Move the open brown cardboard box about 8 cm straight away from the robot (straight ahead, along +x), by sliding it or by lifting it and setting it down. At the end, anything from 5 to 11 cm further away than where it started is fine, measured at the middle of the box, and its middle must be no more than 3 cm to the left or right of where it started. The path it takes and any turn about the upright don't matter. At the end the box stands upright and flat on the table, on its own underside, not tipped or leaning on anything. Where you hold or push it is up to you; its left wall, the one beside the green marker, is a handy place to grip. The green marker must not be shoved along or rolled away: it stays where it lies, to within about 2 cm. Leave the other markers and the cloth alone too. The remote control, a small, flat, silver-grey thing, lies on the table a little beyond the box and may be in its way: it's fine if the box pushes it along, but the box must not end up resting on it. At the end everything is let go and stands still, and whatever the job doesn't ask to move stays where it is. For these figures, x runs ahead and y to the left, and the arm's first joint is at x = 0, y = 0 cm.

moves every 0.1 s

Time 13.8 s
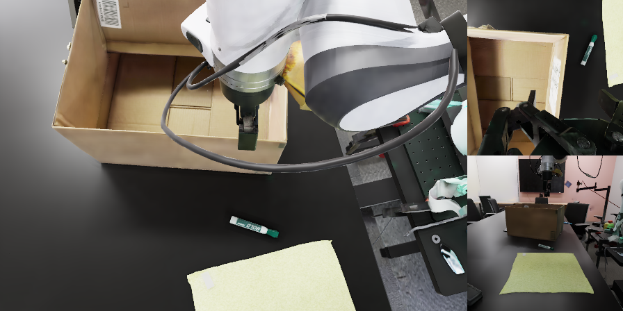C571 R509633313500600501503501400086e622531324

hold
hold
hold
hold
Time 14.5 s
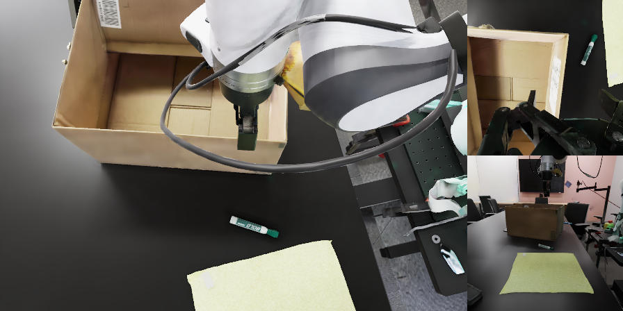C571 R508633313500600501503501400086e622531324

done
